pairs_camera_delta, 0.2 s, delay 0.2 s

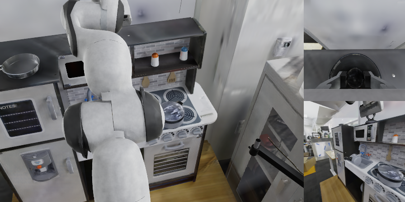R -184 -271 1119, -18 30 94, 96 -17 24, 30. Camera 991, 2 -72 -69

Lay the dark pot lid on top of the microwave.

position x=-1 y=-4 z=+11 rotation rx=+0.5 ry=+1.8 rz=-0.6 grip=-7
